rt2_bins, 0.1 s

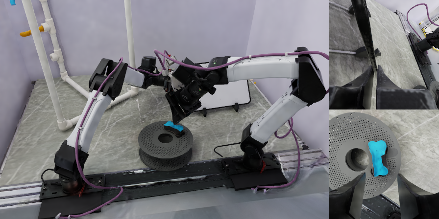R 148 -75 143, 47 38 -80, 61 -79 -2, 52. L 382 -144 89, -31 -95 -8, -77 20 60, 7. Camera -601 100 752, 79 -13 -60, -16 -99 0

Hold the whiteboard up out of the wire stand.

0 128 126 132 128 128 128 119 127 128 128 128 128 128 255
